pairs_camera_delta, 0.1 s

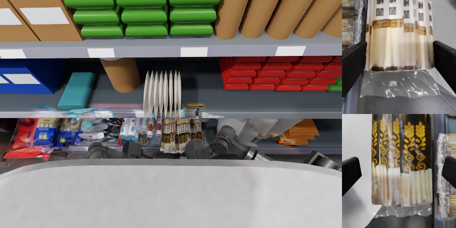R 57 266 847, -39 47 79, 2 -86 51, 93. L -113 274 868, 60 42 68, -1 86 -52, 68. Base. Camera 1122, -3 -52 -86

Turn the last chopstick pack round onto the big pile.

R: position x=-1 y=+2 z=+2 rotation rx=-0.2 ry=+0.1 rz=+0.1 grip=+1 | L: rotation rx=+0.1 ry=+0.0 rz=+0.1 grip=-21 | base forward=+0 left=+0 turn_left=+0.0
